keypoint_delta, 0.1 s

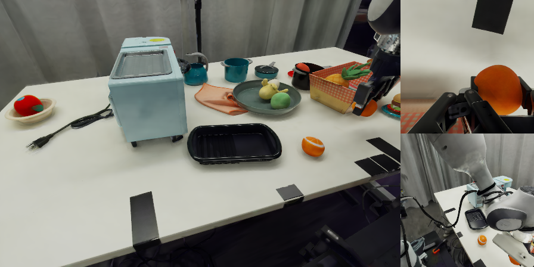R 468 316 496, -1 100 2, -90 0 -44, 49. Camera 388, -2 62 79, 100 3 0

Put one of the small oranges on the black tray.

R496493487466500478538500516
